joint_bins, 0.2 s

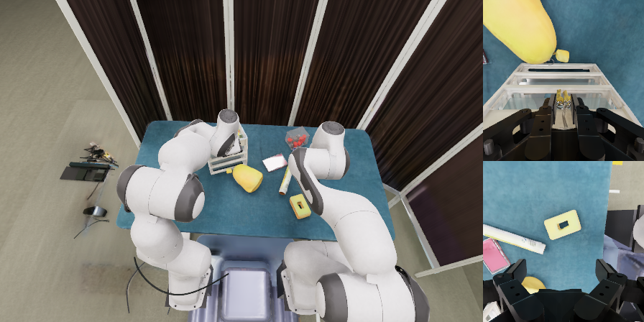R joints -1 -41 1 -155 1 113 45, 327 -247 301, 0 0 -100, -100 1 0, 85. L joints -14 -1 -3 -136 12 144 88, 516 111 210, 19 7 -98, -35 94 0, 18. Camera -197 24 1241, 54 1 -84, 3 -100 1

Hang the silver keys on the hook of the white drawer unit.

128 128 128 128 128 128 128 255 128 128 128 128 128 128 128 1
